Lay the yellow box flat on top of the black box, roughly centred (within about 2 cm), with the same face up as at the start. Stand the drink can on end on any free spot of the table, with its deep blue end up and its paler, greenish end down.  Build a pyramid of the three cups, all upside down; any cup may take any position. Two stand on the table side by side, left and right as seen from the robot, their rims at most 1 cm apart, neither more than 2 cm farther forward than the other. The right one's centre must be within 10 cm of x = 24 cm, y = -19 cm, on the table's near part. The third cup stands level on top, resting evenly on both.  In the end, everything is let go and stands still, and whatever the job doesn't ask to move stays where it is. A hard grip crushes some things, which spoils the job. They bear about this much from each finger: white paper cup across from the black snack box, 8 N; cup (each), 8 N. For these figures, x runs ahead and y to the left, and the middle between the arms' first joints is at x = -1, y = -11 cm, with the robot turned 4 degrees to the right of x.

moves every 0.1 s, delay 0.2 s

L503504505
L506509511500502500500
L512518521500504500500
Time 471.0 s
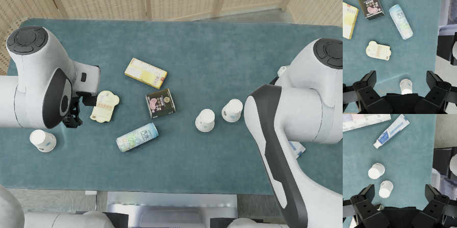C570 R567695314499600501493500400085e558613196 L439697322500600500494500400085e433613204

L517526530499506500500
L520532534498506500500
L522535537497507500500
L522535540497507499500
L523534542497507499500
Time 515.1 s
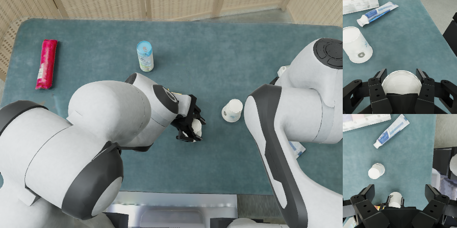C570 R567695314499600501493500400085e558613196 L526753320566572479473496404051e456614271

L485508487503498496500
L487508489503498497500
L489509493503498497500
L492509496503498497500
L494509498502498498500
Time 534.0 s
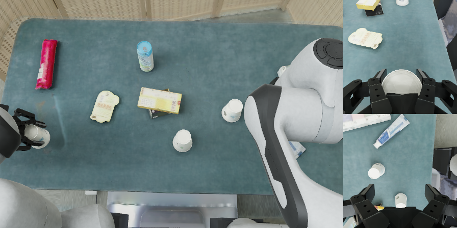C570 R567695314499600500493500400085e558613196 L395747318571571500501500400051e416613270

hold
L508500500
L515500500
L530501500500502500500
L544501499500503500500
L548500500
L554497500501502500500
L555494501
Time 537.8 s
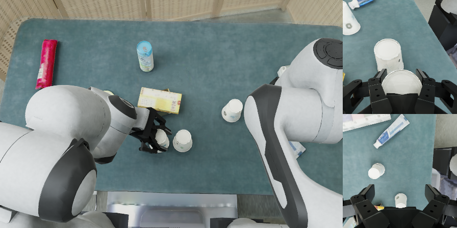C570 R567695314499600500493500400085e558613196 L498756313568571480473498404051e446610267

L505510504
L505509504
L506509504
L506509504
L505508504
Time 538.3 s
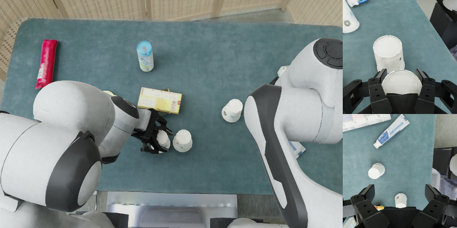C570 R567695314499600500493500400085e558613196 L499759313568571480473498404051e447612271

L504506503
L503505503
L503503503
L503502503
L503502504
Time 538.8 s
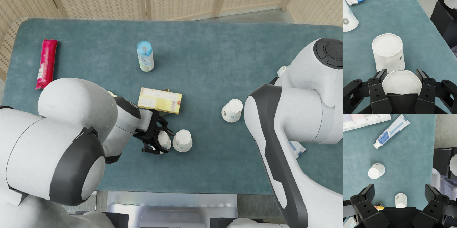C570 R567695314499600500493500400085e558613196 L500761313568571480473498404051e448613273

L503502504
L503502502
L502501501
hold
hold
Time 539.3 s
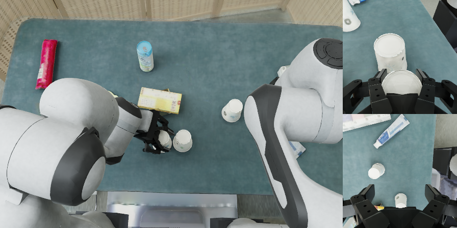C570 R567695314499600500493500400085e558613196 L501762314568571482475500403051e448613273

hold
hold
L499500501500500500534
L499500500500500500534
L499500500500500500533
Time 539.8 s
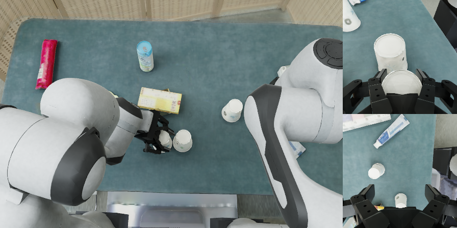C570 R567695314499600500493500400085e558613196 L501762314568571482475500403051e448613273

L499500500500500500521
L499500500500500500509
hold
hold
hold
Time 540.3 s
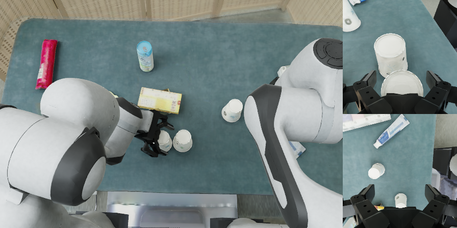C570 R567695314499600500493500400085e558613196 L501762314568571482475500403085e448613273

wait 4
L496493501
L492486501
L485467505
L478448507
L493437517499503499500
L511433524499505498500
L528449524499506499500
L538469522498507500500
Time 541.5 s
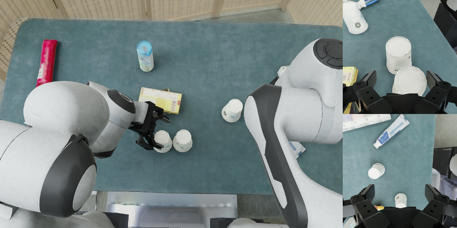C570 R567695314499600500493500400085e558613196 L497753320568571483474501403085e445610268

L543486519497508501500
L533497510495507502500
L533503511495507502500
L534506515495506502500
L539505519496507502500
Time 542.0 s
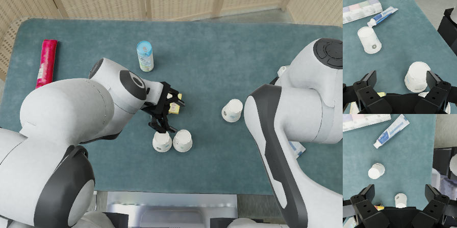C570 R567695314499600500493500400085e558613196 L510741329568570480468504405085e446610265

L531503515496506502500
L534503516496506502500
L535503517496506502500
L539502519496506502500
L532501515496506502500
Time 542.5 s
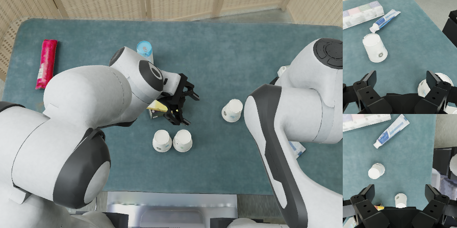C570 R567695314499600500493500400085e558613196 L522743335567570476463503407085e451614274

L534501516497506502500
L535501517497506502500
L539501519497507503500
L532500514496506503500
L531501513496505502500
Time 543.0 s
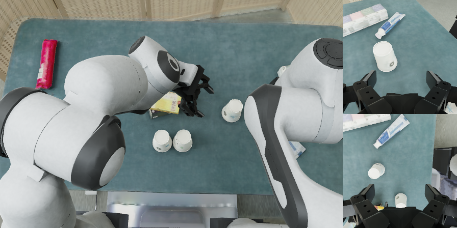C570 R567695314499600500493500400085e558613196 L535744342566570472458504409085e456619281

L528502511496505502500
L525502510497505502500
L523501508497505503500
L521500506497504503500
L517499504497503503500
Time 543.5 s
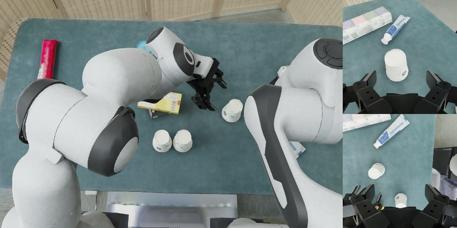C570 R567695314499600500493500400085e558613196 L545746347564570469454503411085e460625287

L514500501497503503500
L510501498497503503500
L509502495497502503500
L508502494497502503500
L509502493497502503500
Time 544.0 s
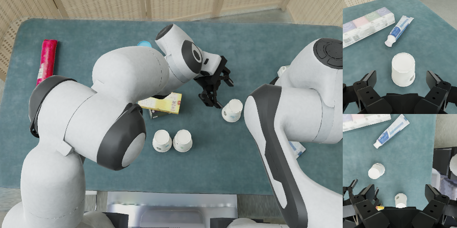C570 R567695314499600500493500400085e558613196 L551747349564570468452503412085e463629290

L507500495498502503500
L505499496498501503500
L504497497498501503500
L503496498498501503500
L502496498499501503500
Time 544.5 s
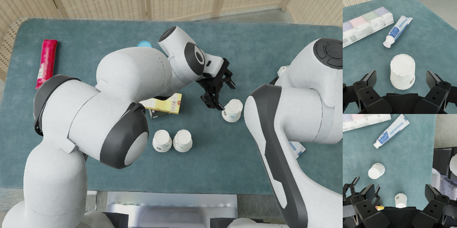C570 R567695314499600500493500400085e558613196 L553749348563569466451502413085e464630291

L502496498498501503500
L502496498499501503500
L502497498
L501498498
L499499498
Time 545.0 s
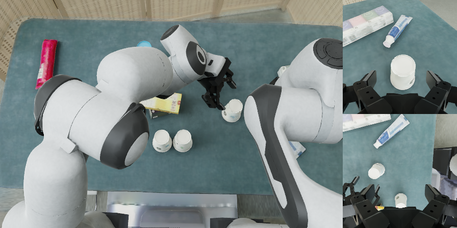C570 R567695314499600500493500400085e558613196 L553749348562571466451501413085e464630291

L498499498
L498499499
L498499499
L498499500
L498499500
L498499500
L498499500
L498499500
L501502497
L505505495
L514515490
L521522486
L523525486
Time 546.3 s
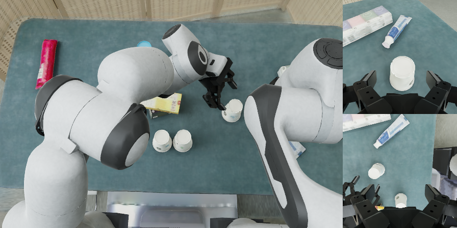C570 R567695314499600500493500400085e558613196 L554748348561571465450500413085e465631291

L524527489
L523525494
L522521498501497499500
L521517501501497498500
L520514502501496498500
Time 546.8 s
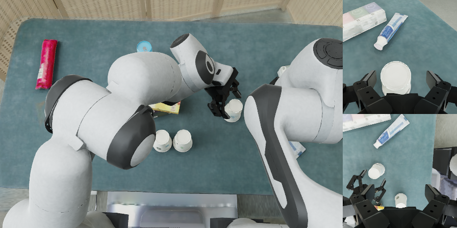C570 R567695314499600500493500400085e558613196 L558755341559572462448498415085e468633292

L519512503502496497500
L518512503502496497500
L518512503502496497500
L518512502502497498500
L517511503502497498500
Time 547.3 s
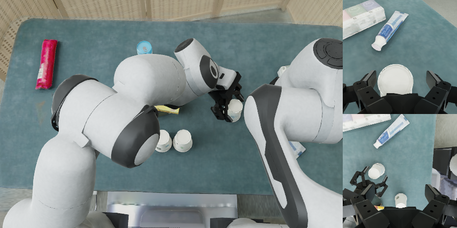C570 R567695314499600500493500400085e558613196 L561759340559572462448497415085e470636293

L516509504502497497500
L514507505502496497500
L512506505502496497500
L511505505502497497500
L511505505502497498500
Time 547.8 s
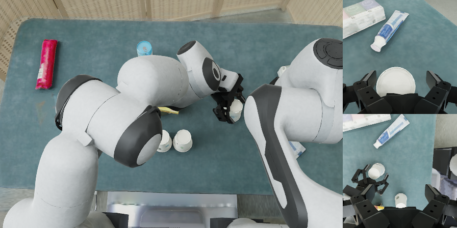C570 R567695314499600500493500400085e558613196 L563760339559572462448497415085e471637294

L510505503502498498500
L507505502
L504503501
hold
L499499501
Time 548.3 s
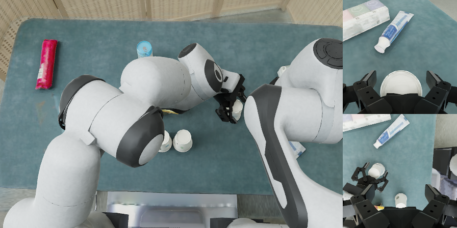C570 R567695314499600500493500400085e558613196 L566762340561571465451499413085e472638294

L498498501
L498498501
L498498500
L498498500
L498499500
L498499500
L498499500
L498499500
L498499499
L498499499
L499499498
L499499498
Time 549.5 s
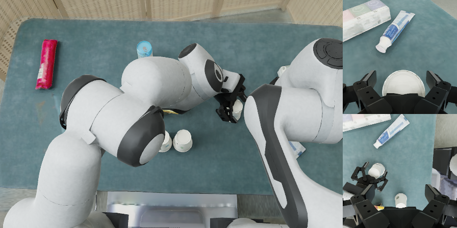C570 R567695314499600500493500400085e558613196 L566762341561571465451500413085e472639295

L499499498500500500465
L499499498500500500465
L499499498500500500466
L499499498500500500481
L499499498
L499499498
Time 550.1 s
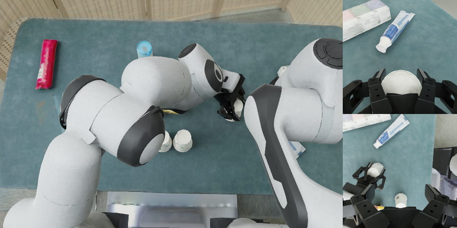C570 R567695314499600500493500400085e558613196 L566762341561571465451500413052e472639295

L499499498
L499499498
hold
hold
hold
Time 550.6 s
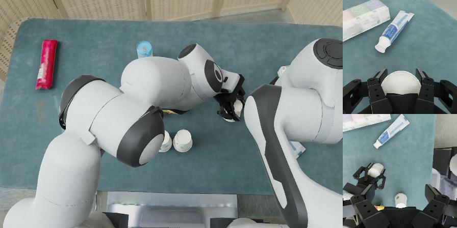C570 R567695314499600500493500400085e558613196 L565762340561571465451500413050e472638294

hold
L500487501
L500474501
L500458500
L499447498
L498458497
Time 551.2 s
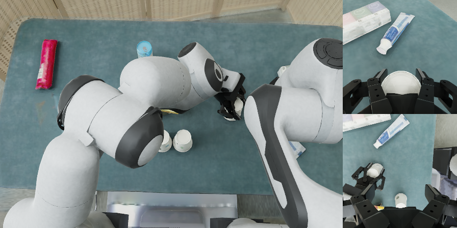C570 R567695314499600500493500400085e558613196 L566759341562571466451501413050e471637293

L495474496497500502500
L494492496497501503500
L494503496497501503500
L495507497497501503500
L496506498497501503500
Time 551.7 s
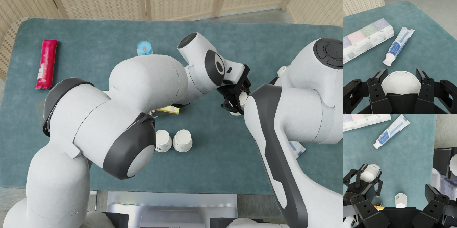C570 R567695314499600500493500400085e558613196 L567745341564570467451503413050e468630288

L497505500498501503500
L499503502
L501502503
L502501503
L503501503
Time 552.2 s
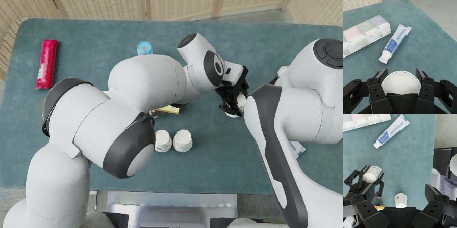C570 R567695314499600500493500400085e558613196 L565746339561571465451500413050e468630288

L503501503
L503501503
L502501502
hold
hold
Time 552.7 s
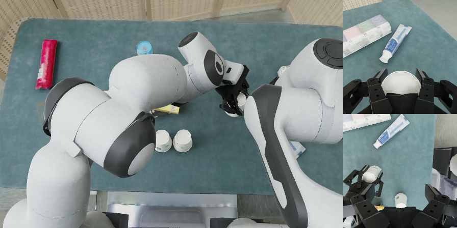C570 R567695314499600500493500400085e558613196 L565747340561571465451500413050e468630289

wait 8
L497492497
L495485496
L482480489
L470477483
L459477477
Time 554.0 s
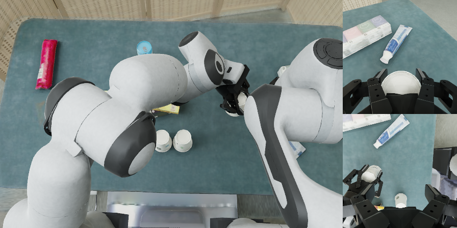C570 R567695314499600500493500400085e558613196 L566746340561571465450500413050e468630289

L451480472
L448482469
L447484467
L459488473
L460488473
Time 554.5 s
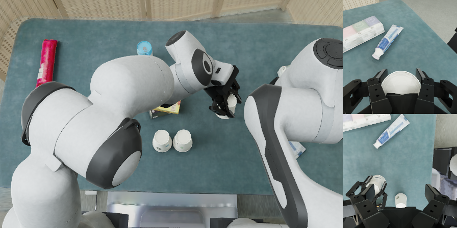C570 R567695314499600500493500400085e558613196 L556740336560571464450498413050e462623283

L461487473502499497500
L458487471501499497500
L465488476501499497500
L463487476502498496500
L462486475502498496500
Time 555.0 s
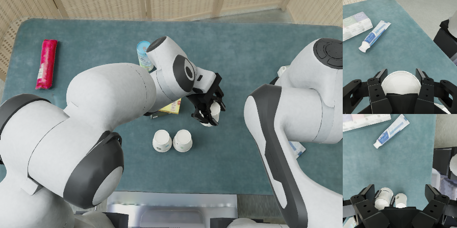C570 R567695314499600500493500400085e558613196 L539738328558572463449497414050e455615274

L458485472502498496500
L466487476502498496500
L464488476503498496500
L463489475503498496500
L461490473502498496500
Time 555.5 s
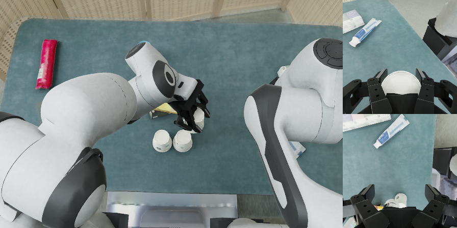C570 R567695314499600500493500400085e558613196 L526735321559572463449496414050e449610266

L468491478502498497500
L472498480503499497500
L477504483503499497500
L479509484503500497500
L483509487502499497500
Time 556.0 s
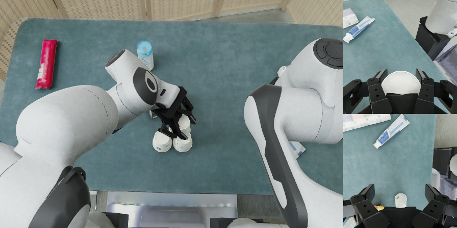C570 R567695314499600500493500400085e558613196 L515733315559571463450497413050e445607258

L487510491503499497500
L492509495503499497500
L495508497503498497500
L497508499503498497500
L498510501503498497500
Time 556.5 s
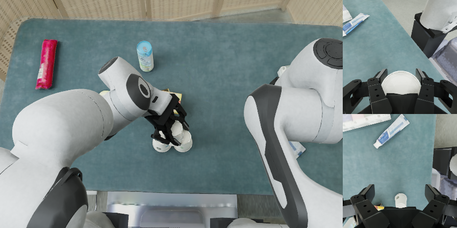C570 R567695314499600500493500400085e558613196 L510737312559571462449496414050e444607257

L499511502503498497500
L499512503503497497500
L499513503503497498500
L499513503503497498500
L499511503503497498500
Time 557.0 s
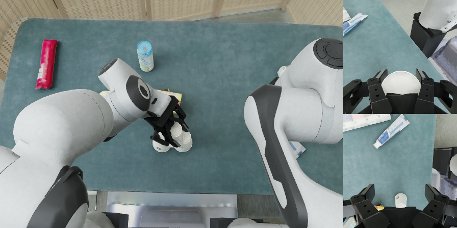C570 R567695314499600500493500400085e558613196 L510738311559571461449496414050e444607258

L500509503503497498500
L500508503504498497500
L500507503504498497500
L499507502503498498500
L499505500
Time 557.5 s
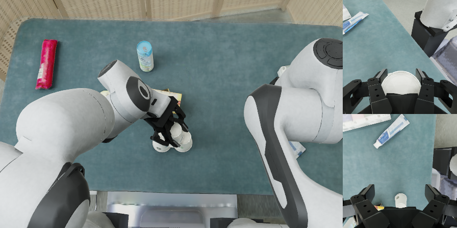C570 R567695314499600500493500400085e558613196 L510740312560571463449498414050e445608259

L500502500
hold
hold
hold
hold
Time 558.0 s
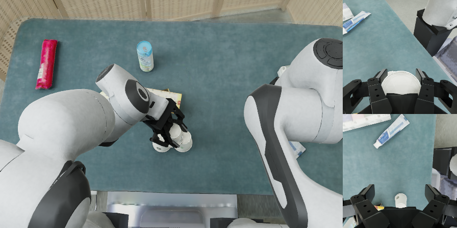C570 R567695314499600500493500400085e558613196 L509741312561571465451500413050e445608259

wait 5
L500499501500500500535
L500499501500500500535
L500499501500500500534
L500499500500500500522
L500499500500500500510
hold
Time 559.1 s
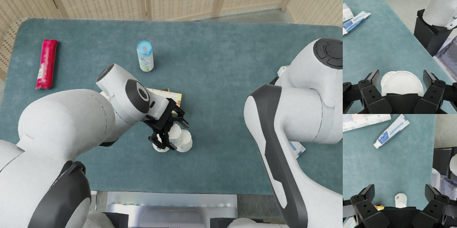C570 R567695314499600500493500400085e558613196 L510741312562571465451500413080e445608259

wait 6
L497494501
L495488502
L488473505
L482459507
L476447507
L472440508
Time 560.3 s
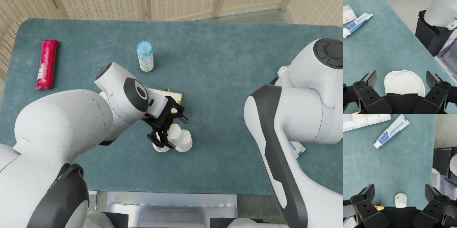C570 R567695314499600500493500400085e558613196 L509738313562570466451502413084e444607257

L474438505
L478439502498501502500
L485452498498501503500
L490465495498501503500
L492482494497502503500
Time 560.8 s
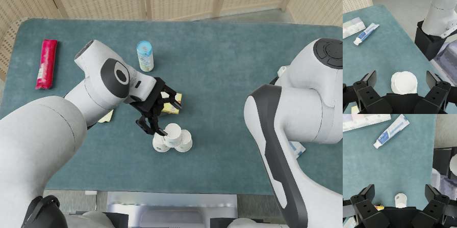C570 R567695314499600500493500400085e558613196 L503717318564570467452503412084e438605244

L492494493497502503500
L492500494497502503500
L492502495497501503500
L492502495497501503500
L492502495497501503500
